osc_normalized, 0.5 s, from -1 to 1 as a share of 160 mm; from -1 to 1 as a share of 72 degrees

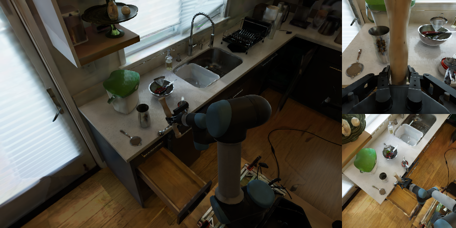R 625 -68 159, 83 0 -56, -1 -100 -1, 35. Camera 15 514 1079, 50 -48 -73, -69 -72 0

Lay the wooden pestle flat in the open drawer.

[-0.502, 0.413, -0.578, 0.000, 0.368, 0.002, 1.00]
